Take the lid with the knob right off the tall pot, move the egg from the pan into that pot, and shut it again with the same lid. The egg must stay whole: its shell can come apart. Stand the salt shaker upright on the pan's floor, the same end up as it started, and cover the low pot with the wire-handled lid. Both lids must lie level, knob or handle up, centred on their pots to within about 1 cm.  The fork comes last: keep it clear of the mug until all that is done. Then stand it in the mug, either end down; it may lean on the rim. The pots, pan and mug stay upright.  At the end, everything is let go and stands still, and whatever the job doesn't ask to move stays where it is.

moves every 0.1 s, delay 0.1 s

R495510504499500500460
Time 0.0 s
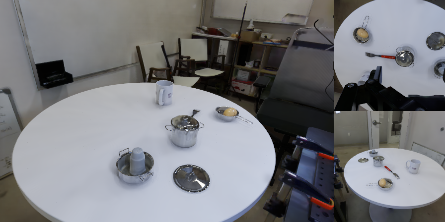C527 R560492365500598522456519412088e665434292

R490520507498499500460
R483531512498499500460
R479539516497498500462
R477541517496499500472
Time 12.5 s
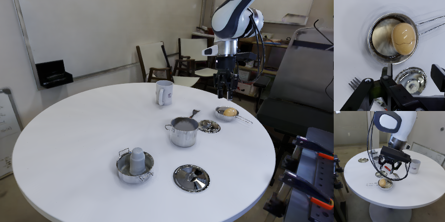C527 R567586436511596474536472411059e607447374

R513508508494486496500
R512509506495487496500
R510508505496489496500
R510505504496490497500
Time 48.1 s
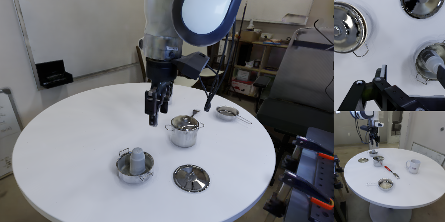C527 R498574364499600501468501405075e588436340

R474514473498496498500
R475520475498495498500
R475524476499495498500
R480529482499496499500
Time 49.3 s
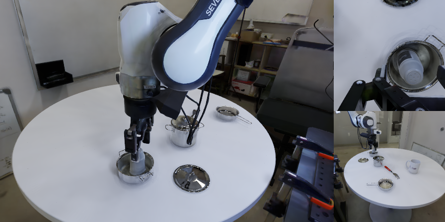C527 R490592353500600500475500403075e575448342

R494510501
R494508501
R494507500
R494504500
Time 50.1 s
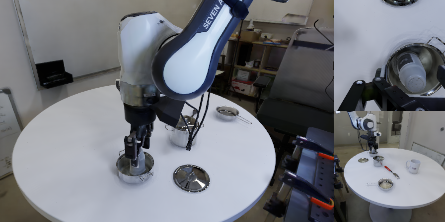C527 R490595353500600500475500403075e573450343

R494499501
R495500501
R497500500
hold
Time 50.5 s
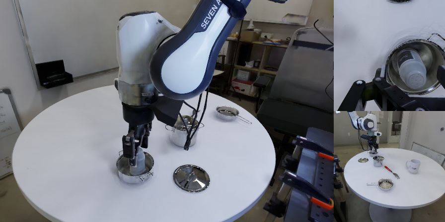C527 R488595353500600500475500403075e573450343

hold
hold
hold
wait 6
R501499500500500499460
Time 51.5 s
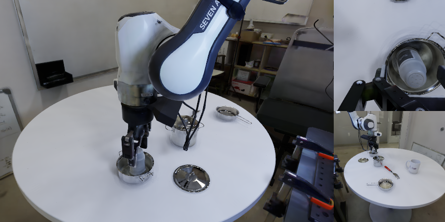C527 R488595353500600500475500403075e572450343

R501499500500500499460
R500499500500500500460
R500499500500500500460
R500499500500500500460
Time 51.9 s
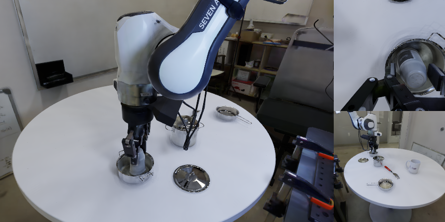C527 R488595353500600500475500403041e572450343

R500499500500500500460
R501497500500500500463
R501495500500500500463
R501485500500500500463
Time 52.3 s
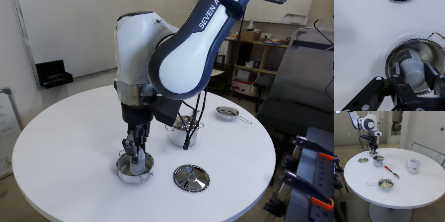C527 R488595353500600500475500403038e573450343

R501476500
R503457501499501500490
R506442502499502500490
R519437513498507500490
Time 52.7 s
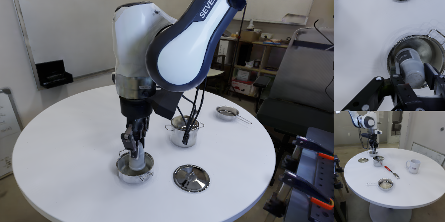C527 R487588354501600501474502403038e576446342

R533437524498511500490
R544453531498512501490
R549469532498511501490
R549482529498510501490
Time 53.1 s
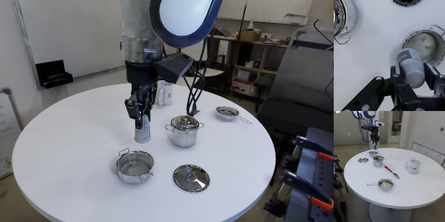C527 R493572364501600502463502407038e586438340

R538491518498507500490
R536495518498506501490
R535496520498507501490
R538496526498508502490
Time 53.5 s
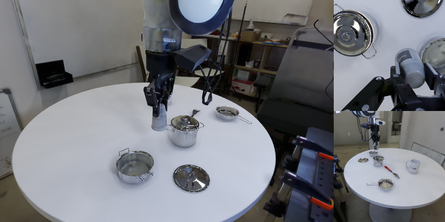C527 R503570371502600501455502411038e592434340

R531496521498506502490
R532497523498506503490
R532497523498506503490
R536498527499508503490
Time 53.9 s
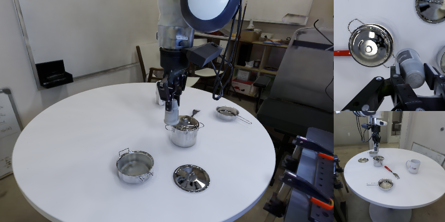C527 R512570380503600500448502415038e596432341

R529498521499506503490
R530498522499506504490
R531497523499506504490
R535497527499508504490
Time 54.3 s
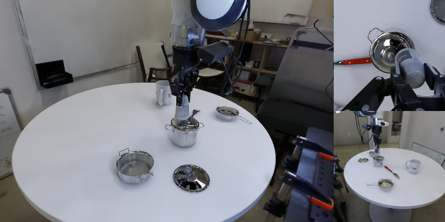C527 R520570388503600500442502419038e599431342

R529497521500506503490
R529498522500506503490
R530498523500506504490
R534498527500507504490
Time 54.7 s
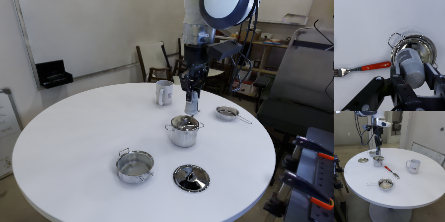C527 R528569396504600500435502424038e602430343

R528498521499506504490
R530498523499506503490
R530498524500507503490
R534499527500508503490
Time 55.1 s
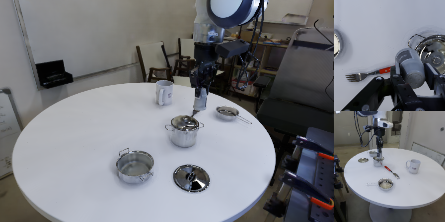C527 R537569405503600500430502429038e604430345

R527499520500506503490
R528499521500506504490
R529498523500507504490
R533498527500508504490
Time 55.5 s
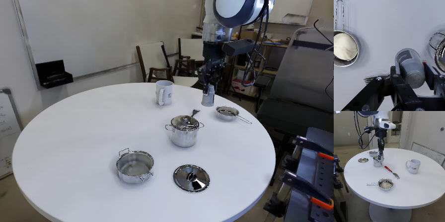C527 R545569412503600500424502435038e606430346

R527498521500506504490
R527500523500506504490
R527501525500506503490
R531502529500507503490
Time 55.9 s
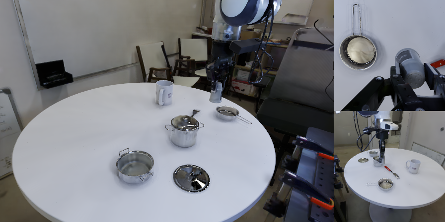C527 R554569420503600499419502441038e608430348

R524502524500506503490
R524507526500506503490
R523512528500507503490
R526516533500508503490
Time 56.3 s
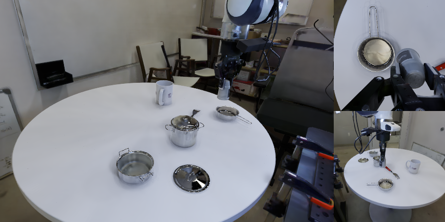C527 R562569427503600499415502448038e610430350

R519515527500506503490
R518521527501506503490
R515525524501505503490
R513527522501505503490
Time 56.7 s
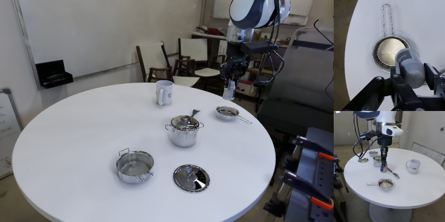C527 R569573434503600499411502454038e609432354

R510523519500504503490
R507522516500502503490
R504520513
R503519511
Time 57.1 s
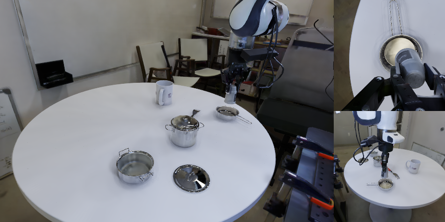C527 R572579437502600498409502458038e608435359

R502518509
R501517509
R501513508
R500512507
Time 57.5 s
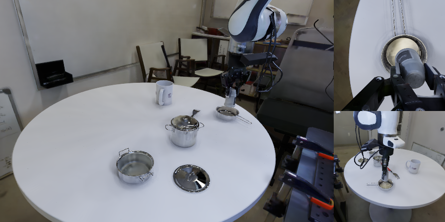C527 R573583438503600498409502458038e607437361

R500512507
R500513506
R500512506
R499510506
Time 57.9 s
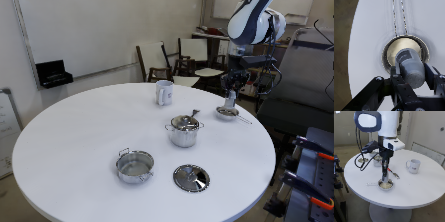C527 R573585438503600498409502458038e606438363

R499507506
R499505506
R499504505501500503490
R499504505
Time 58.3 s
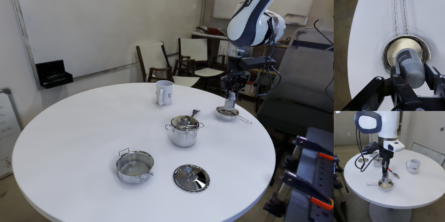C527 R573586439502600499409501458038e606439363

R500504504
R500503502
R499502501
hold
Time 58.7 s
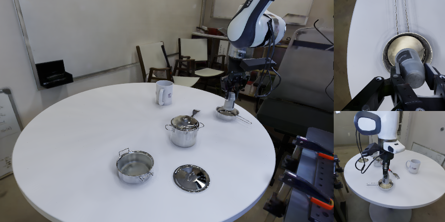C527 R573587440500600499409500458038e606440364

hold
hold
hold
hold
